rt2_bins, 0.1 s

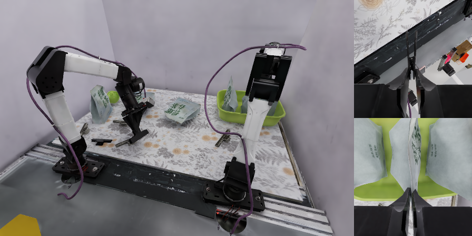R 493 -424 187, 59 -4 -80, -5 -100 1, 1. L 148 98 130, -31 -50 -81, -18 -80 57, 11. Camera -365 -186 576, 80 17 -57, 20 -98 -1

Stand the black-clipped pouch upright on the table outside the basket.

0 127 128 128 128 129 128 255 128 128 128 128 128 128 255
